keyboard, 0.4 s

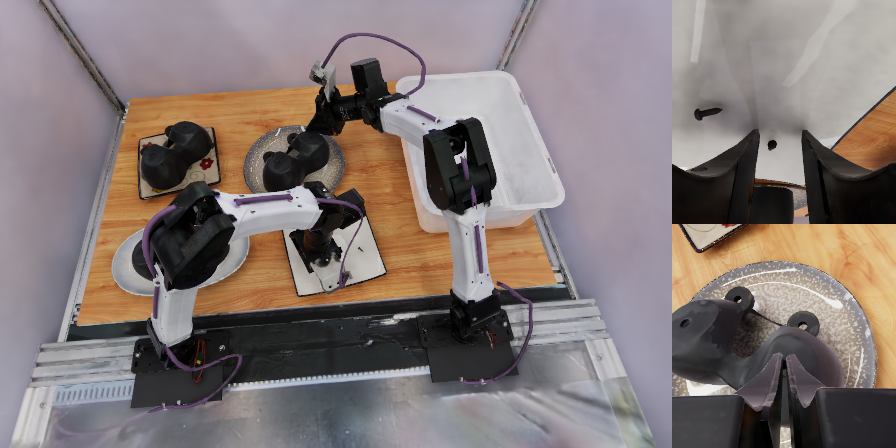R -69 715 659, -91 37 21, 27 15 95, 6. L -79 825 388, -15 99 5, -86 -11 -50, 29. Camera 847, -1 88 47, 100 1 0

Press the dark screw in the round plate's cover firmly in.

R> d3 f12 s6 k3 l1 x6 L> d1 r1
